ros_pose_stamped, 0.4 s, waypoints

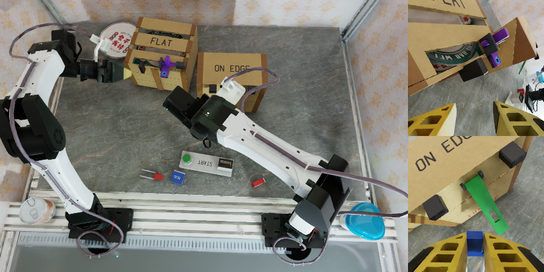R 314 -59 200, 63 -24 -74, -54 -82 -19, 15. L 443 237 160, 20 -87 -44, -52 -48 71, 37. Camera 10 -29 844, 32 2 -95, 3 -100 -1
right_pose: {position: {x: 0.3143, y: -0.0589, z: 0.2004}, orientation: {x: 0.882, y: -0.300, z: 0.362, w: 0.013}}
right_gripper: {position: 0.0150}
left_pose: {position: {x: 0.4429, y: 0.2374, z: 0.1595}, orientation: {x: 0.829, y: -0.182, z: 0.228, w: 0.477}}
left_gripper: {position: 0.0367}

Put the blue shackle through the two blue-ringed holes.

right_pose: {position: {x: 0.3816, y: 0.0514, z: 0.2620}, orientation: {x: 0.790, y: -0.148, z: 0.590, w: 0.076}}
right_gripper: {position: 0.0000}
left_pose: {position: {x: 0.4410, y: 0.2360, z: 0.1613}, orientation: {x: 0.826, y: -0.178, z: 0.224, w: 0.485}}
left_gripper: {position: 0.0357}
